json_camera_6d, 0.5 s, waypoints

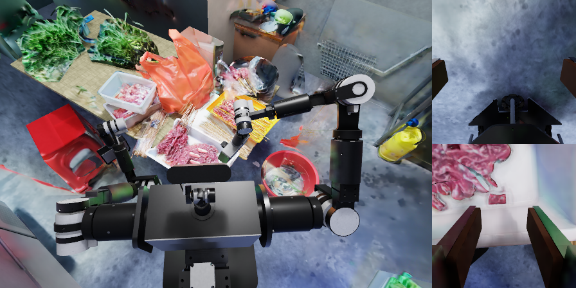R 56 61 1068, -15 39 91, 65 -66 39, 30. L -528 100 1282, -2 57 82, 72 -57 40, 74. Camera 1048, 0 -51 -86
{"right": {"position": [0.056, 0.061, 1.068], "rotation": [-0.748, -0.646, 0.152, 0.646, -0.657, 0.389], "gripper": 0.030}, "left": {"position": [-0.528, 0.100, 1.282], "rotation": [-0.696, -0.598, 0.398, 0.718, -0.566, 0.405], "gripper": 0.074}}

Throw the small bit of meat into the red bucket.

{"right": {"position": [0.051, 0.063, 1.073], "rotation": [-0.753, -0.642, 0.149, 0.641, -0.660, 0.392], "gripper": 0.030}, "left": {"position": [-0.528, 0.100, 1.282], "rotation": [-0.696, -0.598, 0.398, 0.718, -0.566, 0.405], "gripper": 0.074}}
